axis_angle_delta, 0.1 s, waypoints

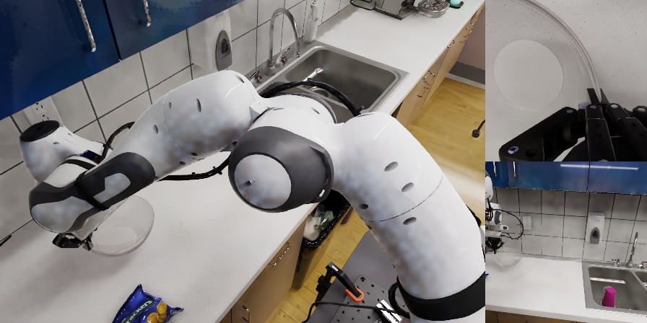R 701 226 134, -2 9 -100, -22 97 10, 3. Camera 130 334 881, 44 -54 -72, -78 -63 0

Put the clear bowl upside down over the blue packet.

position: -0.7 0.8 2.0; rotation: 0.88 0.18 -0.44 7.5; gripper: 0.0
